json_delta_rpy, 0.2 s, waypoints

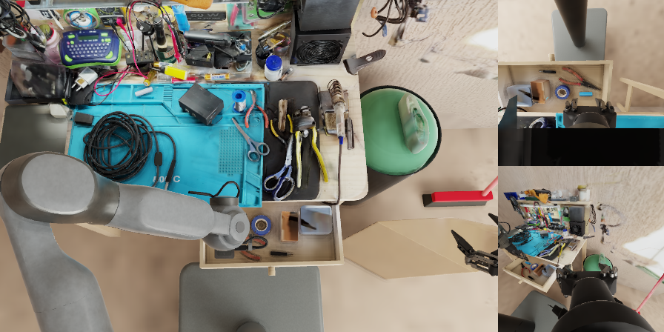R 295 -460 208, 76 30 -58, 37 -93 1, 89. L 354 60 -27, 16 1 -99, 0 100 1, 60. Camera 180 7 1074, 28 -1 -96, -3 -100 0

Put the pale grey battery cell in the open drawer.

{"left": {"position": {"x": 14.3, "y": 6.0, "z": 56.3}, "rotation": {"roll": -0.3, "pitch": -0.4, "yaw": -0.2}}}
